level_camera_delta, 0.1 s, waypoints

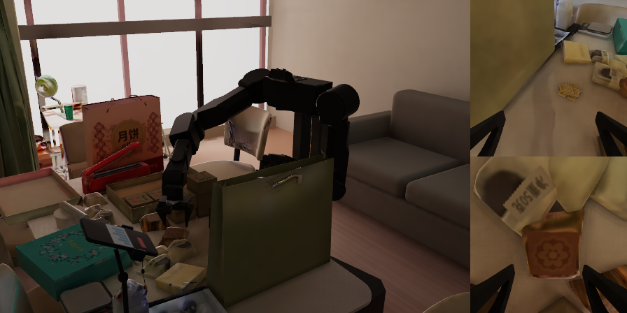R -207 781 1461, -1 100 -9, -99 0 14, 75. L 89 680 1468, -40 42 -81, -90 0 44, 99. Base. Camera 848, 0 34 94, 100 0 0

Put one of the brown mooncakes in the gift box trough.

R500501498500500500524 L500501501501499500499 B500500500
